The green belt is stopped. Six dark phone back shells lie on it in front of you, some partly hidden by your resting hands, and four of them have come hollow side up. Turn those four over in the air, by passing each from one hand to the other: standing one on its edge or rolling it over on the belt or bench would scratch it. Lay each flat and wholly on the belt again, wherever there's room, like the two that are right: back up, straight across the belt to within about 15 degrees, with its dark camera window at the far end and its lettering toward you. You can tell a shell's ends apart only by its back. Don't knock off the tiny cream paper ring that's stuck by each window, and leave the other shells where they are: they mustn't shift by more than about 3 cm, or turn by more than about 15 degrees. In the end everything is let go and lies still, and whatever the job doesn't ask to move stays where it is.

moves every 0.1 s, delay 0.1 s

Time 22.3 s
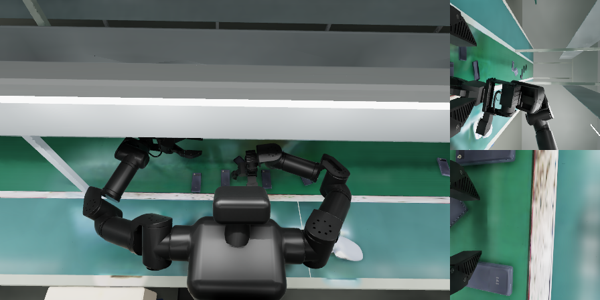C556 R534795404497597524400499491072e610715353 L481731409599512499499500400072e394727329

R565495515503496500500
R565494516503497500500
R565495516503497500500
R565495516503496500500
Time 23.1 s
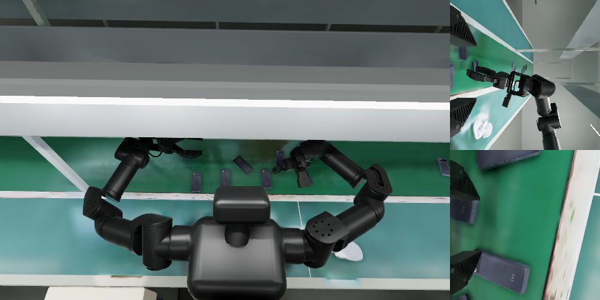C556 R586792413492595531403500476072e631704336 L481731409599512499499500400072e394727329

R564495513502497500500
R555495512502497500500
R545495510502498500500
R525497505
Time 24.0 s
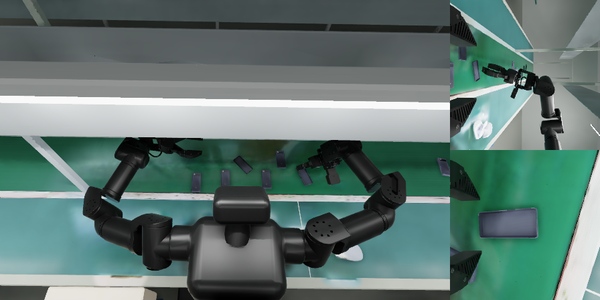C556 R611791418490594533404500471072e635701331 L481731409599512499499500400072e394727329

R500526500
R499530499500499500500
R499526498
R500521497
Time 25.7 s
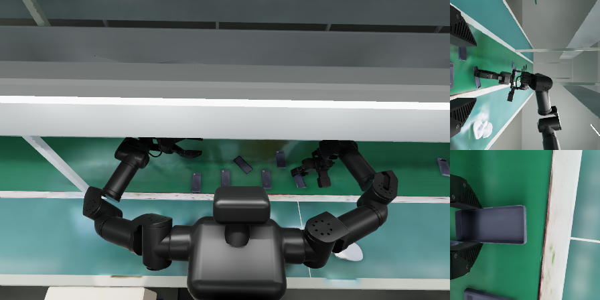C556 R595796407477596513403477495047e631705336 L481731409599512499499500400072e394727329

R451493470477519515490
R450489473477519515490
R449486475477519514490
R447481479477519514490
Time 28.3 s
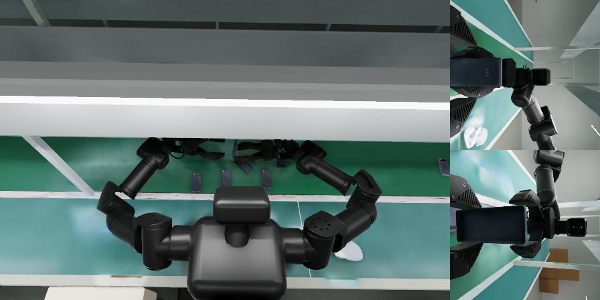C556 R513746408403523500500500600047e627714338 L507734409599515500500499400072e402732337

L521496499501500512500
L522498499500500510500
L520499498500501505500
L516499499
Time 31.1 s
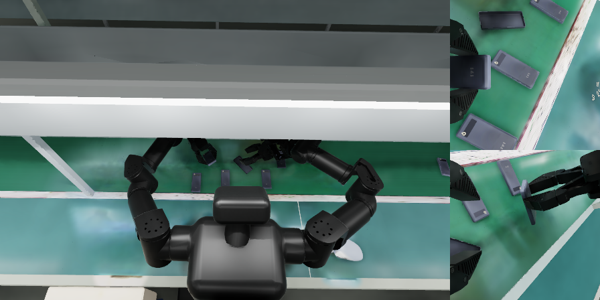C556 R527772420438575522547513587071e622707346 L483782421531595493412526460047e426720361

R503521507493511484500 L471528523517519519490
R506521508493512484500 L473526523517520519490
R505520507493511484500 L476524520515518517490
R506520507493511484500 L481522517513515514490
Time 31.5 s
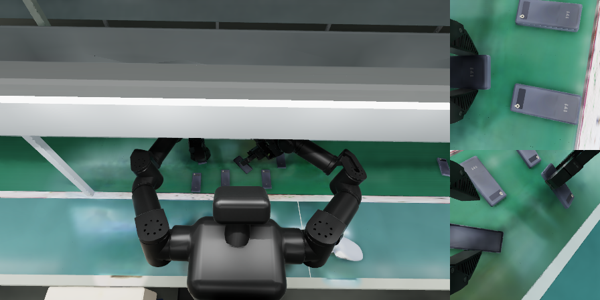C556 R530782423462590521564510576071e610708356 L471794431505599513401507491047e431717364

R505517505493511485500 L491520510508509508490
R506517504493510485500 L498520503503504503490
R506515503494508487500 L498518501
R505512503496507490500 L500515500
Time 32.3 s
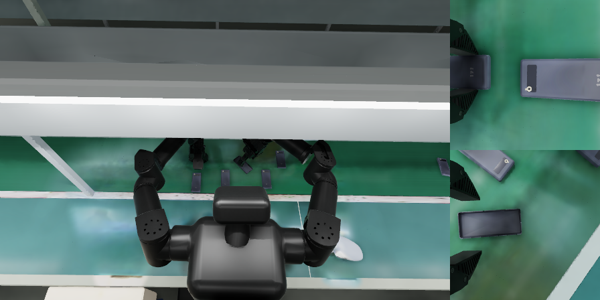C556 R533791425489598514578500562071e590707366 L469805434500598521400500500047e433719364

R502501500
R502500500
hold
hold
hold
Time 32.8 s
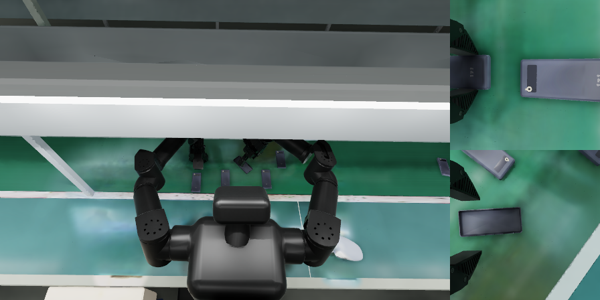C556 R533791425489598514578500562071e590707366 L469805434500598521400500500047e433719364

hold
R500509498 L500499500500500500526
R500519497500499500500 L500499500500500500526
R501528494499498500500 L500499500500500500522
R501531494499498500500 L500499499500500500509
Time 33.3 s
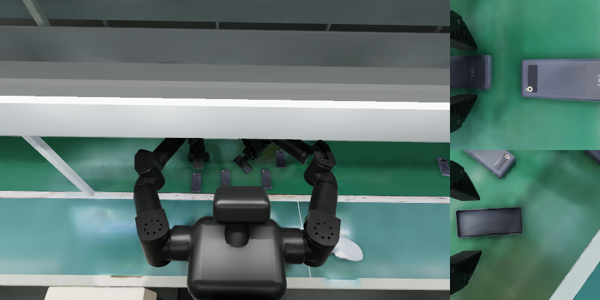C556 R533797424489598514577500563071e590709365 L469805434500598521400500500070e432719364

R500526496 L500490499
R500521497 L500482499
R499511498500500500460 L502476496496497495500
R498504498500500500460 L506474492493494491500
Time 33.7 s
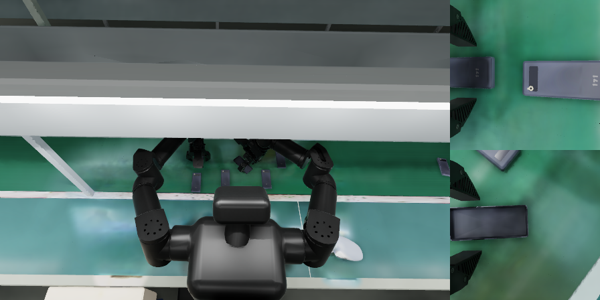C556 R534805423489599513577500564064e590711364 L470799432502598518400503499072e432717364

R498500499500500501467e500494502 L506476488488490487500
R498500500500500501484e500493502 L510479482484487483500
R501500501500499499484 L510480481483485482500
R501500500500500500484 L513481481483486482500
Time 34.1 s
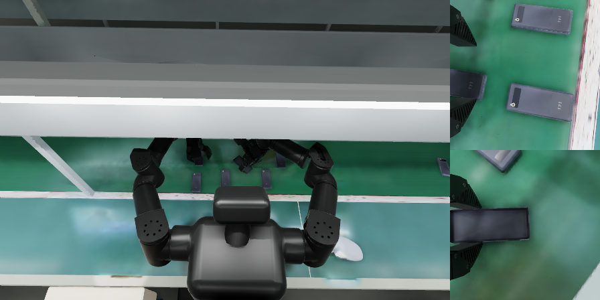C556 R534805423489598513577500564048e591710364 L475788425524597498405523478072e432716365

R498491500 L513481481482486482500
R498482499500499502490 L514479481482486481500
R494474502504496508490 L514477483482485481500
R490471502506494513490 L513476483482485481500
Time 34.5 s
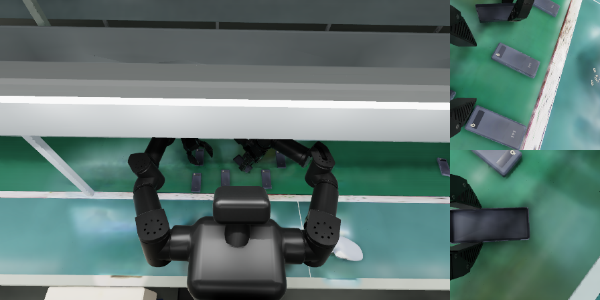C556 R531799423483597515575503566048e596709362 L481778418551584481421537451072e429720362

R487471499509491520490 L513474484482486481500
R482472497511488525490 L512473485482487481500
R485473492510487526490 L512471487482487481500e474506482
R484472489510487526490 L512469488482487481500e472505480
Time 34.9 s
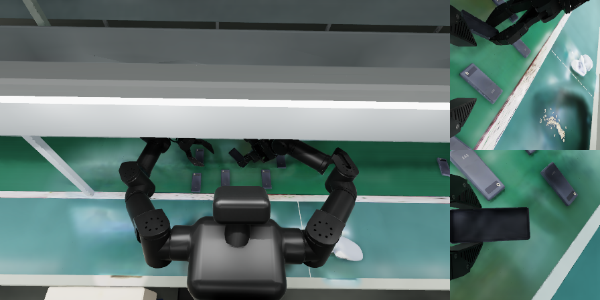C556 R524786423449583524560514579048e613710353 L487765412578558475446539425072e419725355

R486471489510487526490 L509472489482487483500
R488471487510487525490 L510470490482487481500
R491469486510488525490e521517471 L507468492482487481500
R491468484510488526490e513521475 L506469494482487481500
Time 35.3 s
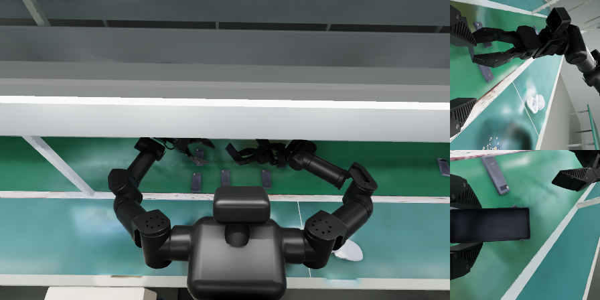C556 R517771420418553524537516591047e624714341 L491751410594528480473526407072e408727346

R493468484509488527490 L505469495483487481500
R496469484509488526490 L505470495483487482500
R498469484510488525490 L514475496486490485500
R497468482510488526490 L523481496489493489500
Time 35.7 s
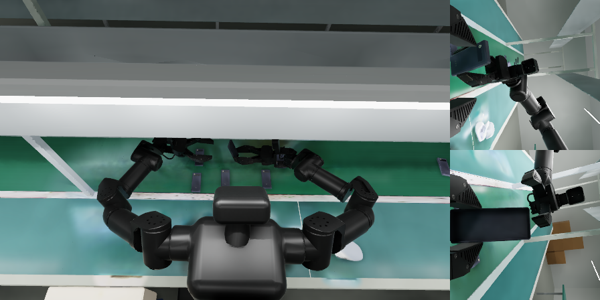C556 R515755413402514512514509599047e625723335 L494738410600500496496506400072e401729338

R499473485508490522490 L530488496494497494500
R500478488506492518490 L531494497498499498500
R499487494504496510490 L520497498
R498498499501499503490 L507499498e504506500
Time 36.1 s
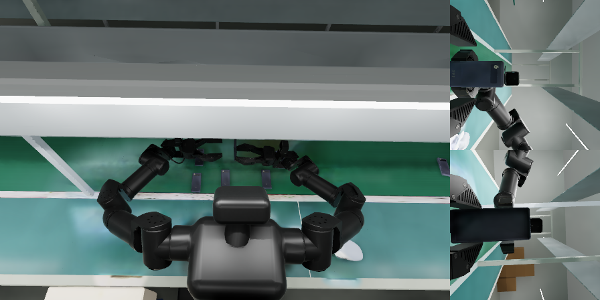C556 R514746409401489501501501600047e620730335 L505735409600494500500500400072e401731337

Le502505499
R499499498
R499498498
R499498498
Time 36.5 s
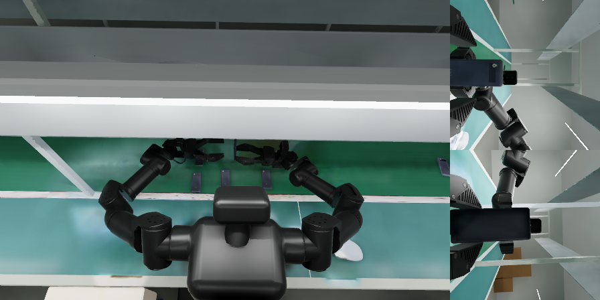C556 R515746409401488501501501600047e619731336 L505735409600494500500500400072e402732337

R499499498
hold
hold
hold
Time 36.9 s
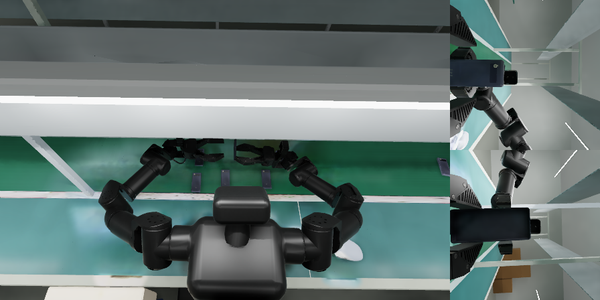C556 R514745408401488501501501600047e619731336 L505735409600494500500500400072e404734337

hold
L508497499501501494500
L516494499501501488500
L522495499500501487500
L523496500500500488500
L519496501500500493500
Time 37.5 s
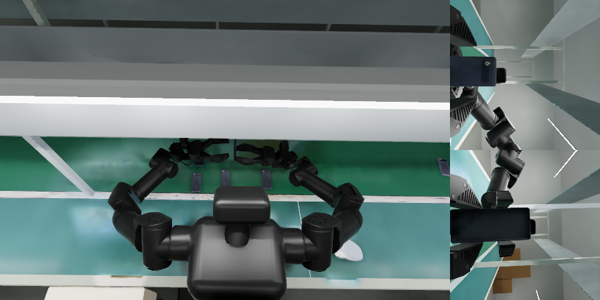C556 R514745408401488501501501600047e619731336 L513732408597478498499501400072e409739338

L515499501
L507499502500499500460
L503500501500500500460
L500500500500500500467
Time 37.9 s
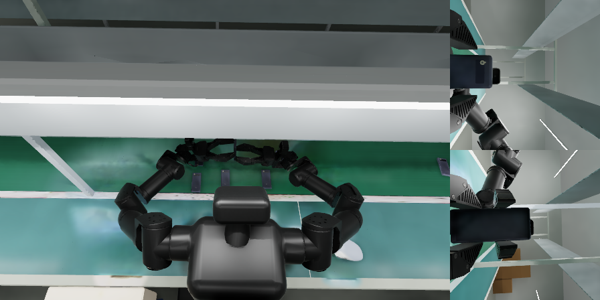C556 R514745408401488501501501600047e619731336 L516732408597476499499501400047e413741339

L500500500500500500484
L500500500500500500484
L500500500500500500484
R500500500500500500526 L500500500
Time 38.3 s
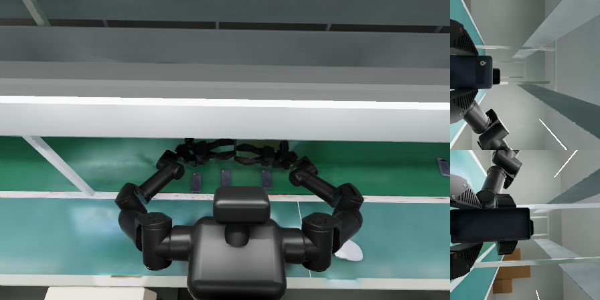C556 R514745408401488501501501600047e619731336 L516732408597476499499501400047e413741339

R500500500500500500526
R500500500500500500521
R500500500500500500509
R518502501 L491506504497497503490
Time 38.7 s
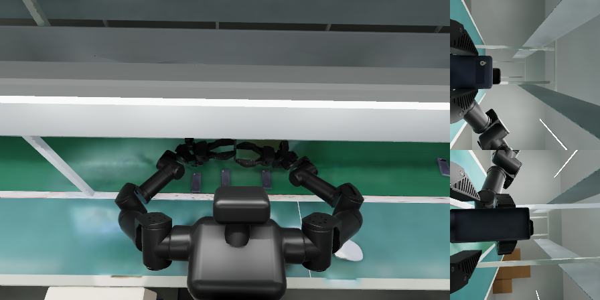C556 R514745408401488501501501600071e620730335 L516732408597476499499501400047e411740338

R535505501 L482512507493493507490
R545508505 L472525513486487513490
R544508504 L470534516482484516490
R526505503 L468539515480482518490e467477474
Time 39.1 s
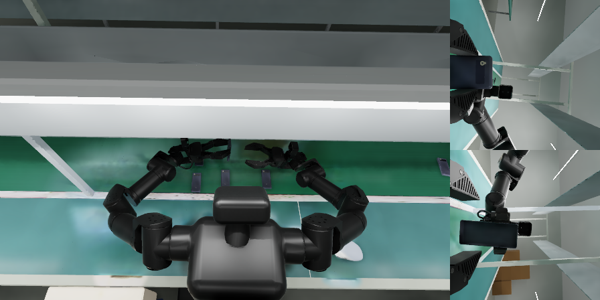C556 R529747408401487500499500600072e623729333 L506742415598495520519485403047e401734333

R509503502 L468539513479482519490
L464537511480482519490
L462537510481482519490
L461537508480482519490
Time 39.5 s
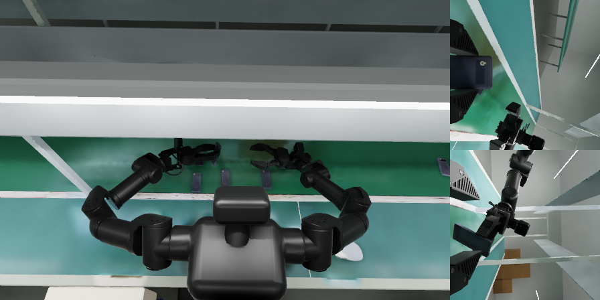C556 R531747408401488500500501600072e624728332 L491761422585533542552467421047e391725326

L460536507480481519490
L457533506481481519490
L456533503481482519490
L454531502480482519490
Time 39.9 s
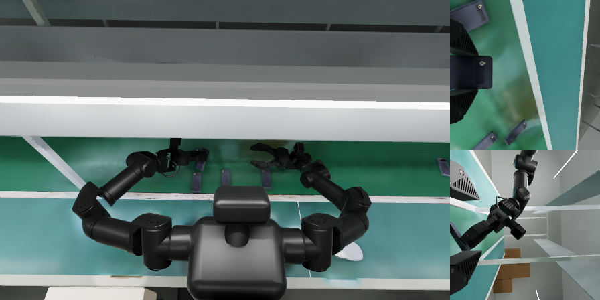C556 R531748408401488501501501600072e624729332 L473778424555568547581468451047e389720327

L454530501480481519490e512508519
L453528499481481519490e515511521
L454528496480481518490
L458527496482483516490
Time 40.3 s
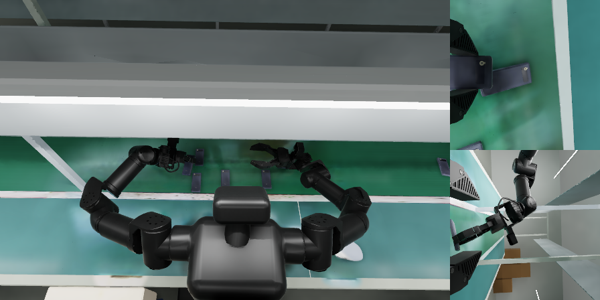C556 R532748408401488501501501600072e624728332 L452791423518592534598486484047e394721334

L464525496485485514490
L477524496490491509490
L490523498496496504490
L496519499
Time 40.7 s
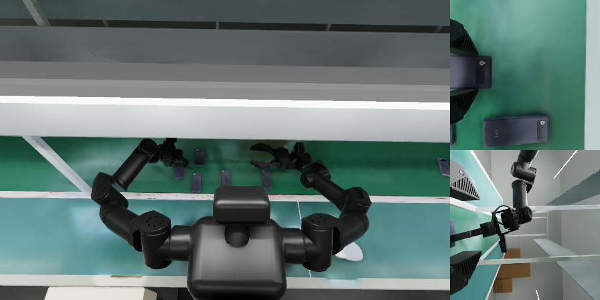C556 R532748408401488501501501600072e624728332 L442800423500597522600500499047e399723340

L500517499
L501509499499500499526
L501504499499500500526
L501501500500500500521
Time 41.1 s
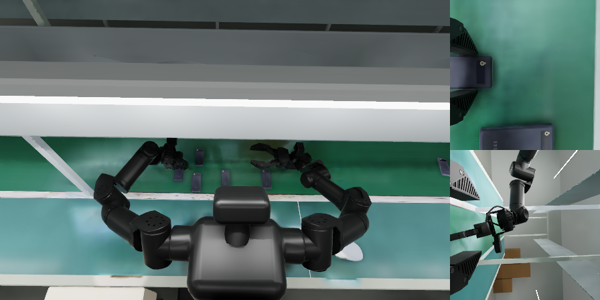C556 R532748408401488501501501600072e624728332 L442805423500598521600500500063e400725340

L501500500500500500509
L500490500
L500481500
L500468501
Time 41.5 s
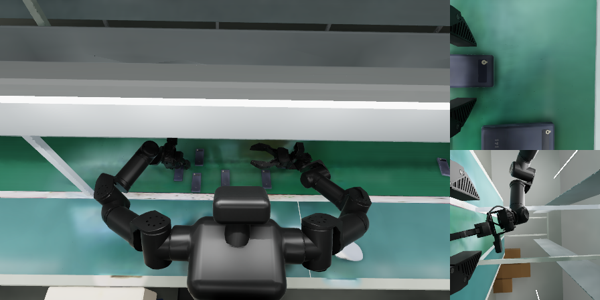C556 R532748408401488501501501600072e624728332 L442801422500598521600500500072e400723341

L499460501
L499460503
L499465503
L499480502
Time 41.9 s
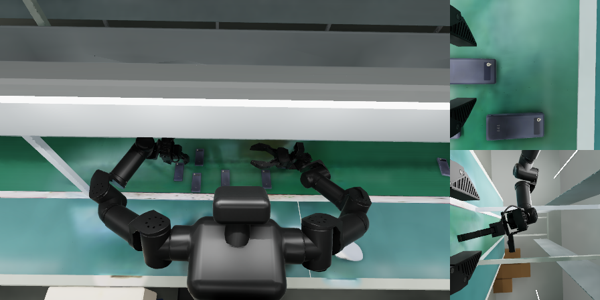C556 R532748408401488501501501600072e624728332 L442787422500598521600500500072e398720341

L499493501
hold
hold
hold
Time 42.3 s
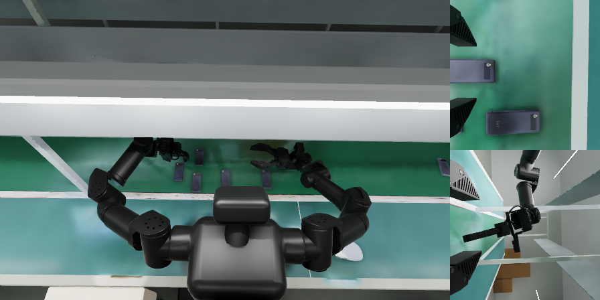C556 R532748408401488501501501600072e624728332 L442785423500598522600500500072e398718341

hold
hold
hold
hold
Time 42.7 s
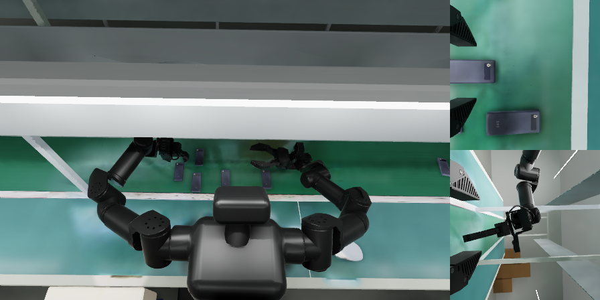C556 R532748408401488501501501600072e624728332 L442785422500598521600500500072e398718341

hold
hold
hold
hold
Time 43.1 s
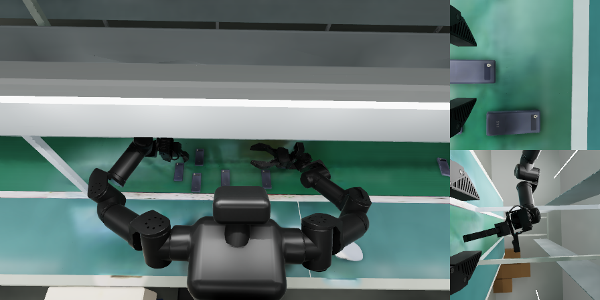C556 R532748408401488501501501600072e624728332 L442785422500598521600500500072e398718341

hold
hold
hold
hold
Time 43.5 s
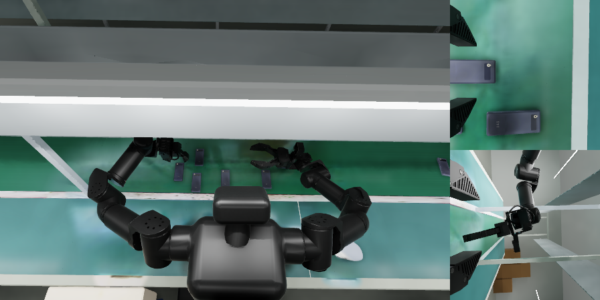C556 R532748408401488501501501600072e624728332 L442785422500598521600500500072e398718341

done
